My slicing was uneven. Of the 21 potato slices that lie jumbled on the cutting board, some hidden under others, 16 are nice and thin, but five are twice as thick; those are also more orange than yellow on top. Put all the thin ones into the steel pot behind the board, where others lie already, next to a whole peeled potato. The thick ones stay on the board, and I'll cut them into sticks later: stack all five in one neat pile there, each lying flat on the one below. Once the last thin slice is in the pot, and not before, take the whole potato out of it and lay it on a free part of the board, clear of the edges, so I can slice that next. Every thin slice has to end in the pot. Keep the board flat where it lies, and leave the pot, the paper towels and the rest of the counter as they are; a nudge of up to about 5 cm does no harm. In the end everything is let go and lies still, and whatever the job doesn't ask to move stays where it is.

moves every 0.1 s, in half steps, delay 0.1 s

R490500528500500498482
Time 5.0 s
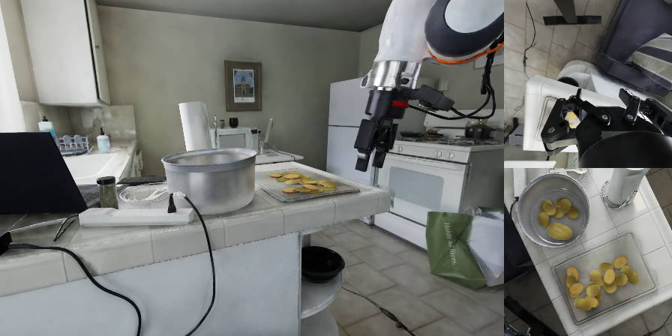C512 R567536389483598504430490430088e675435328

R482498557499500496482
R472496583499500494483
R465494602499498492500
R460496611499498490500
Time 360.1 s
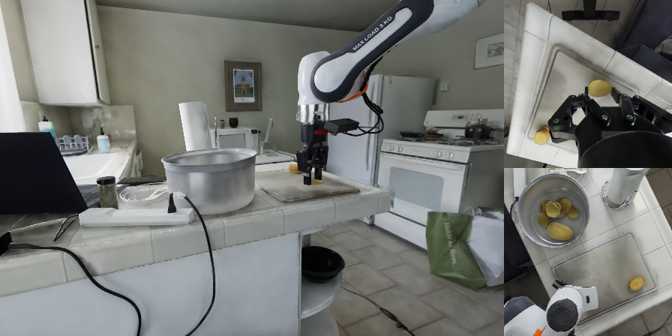C512 R548553436501600500432501426058e633442366

hold
R500504498
R500506498
R500506498
R500506498
R500506498
R500504498
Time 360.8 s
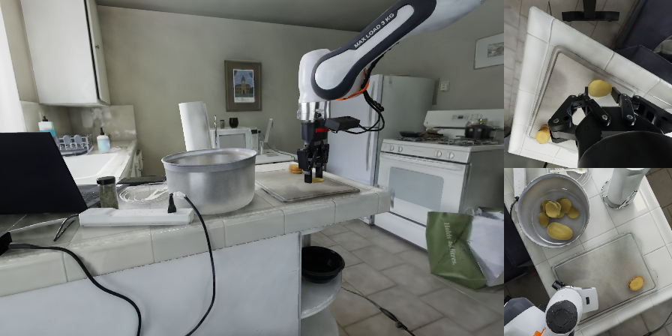C512 R548552436501600500432501427058e634442365

hold
hold
hold
R496502501
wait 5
R476478500503484504490
R455456497503468508490
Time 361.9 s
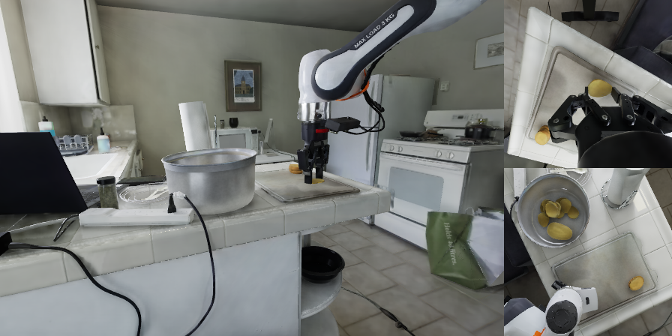C512 R548552435500600500432500426058e634442365

R439434495505452509490
R431418496505446509490
R431412496505444509490
R434410494505442505490
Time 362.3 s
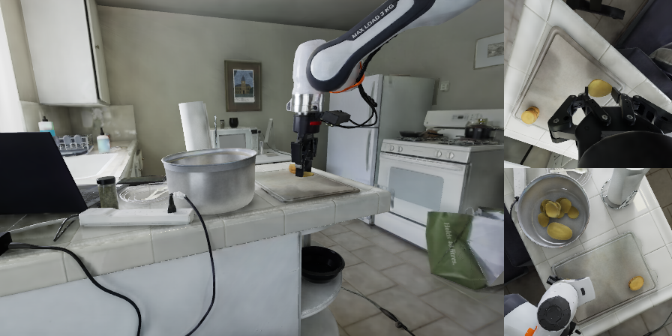C512 R539545434495600503449500414058e634442365

R436412493505442505490
R436414493507442503490
R430420492507442503490
R426428493509442503490
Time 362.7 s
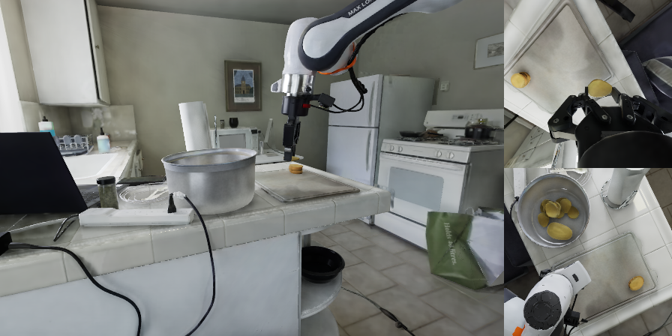C512 R528533433489599505474502403058e633442364

R418438492509442503490
R412450493510442501490
R435470500506458499490
R429478500508458499490
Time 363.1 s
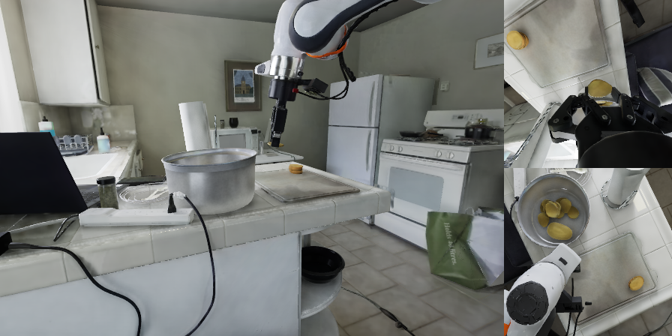C512 R516523430483598506503507400058e630443365

R423482499510454499490
R437484499510462497490
R429488496512460496490
R420492496516454498490
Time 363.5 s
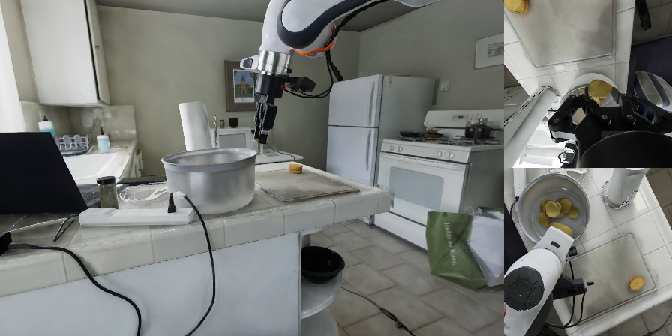C512 R506521428479598506521510403058e625447367

R437496499514462496490
R429504498516460498490
R423512499518456497490
R436510503518464497490
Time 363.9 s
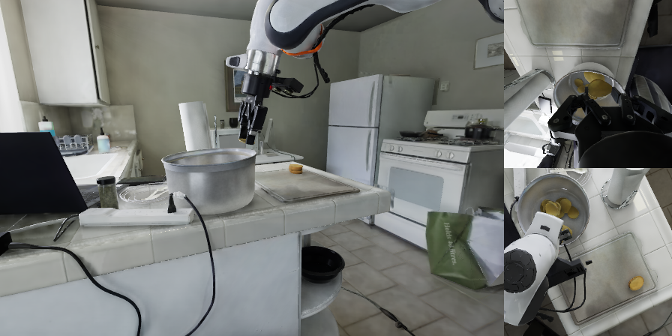C512 R498521426477597506536514408058e621450369

R428520503518460499490
R419528502520456501490
R436522503518462499490
R432534502520460499490
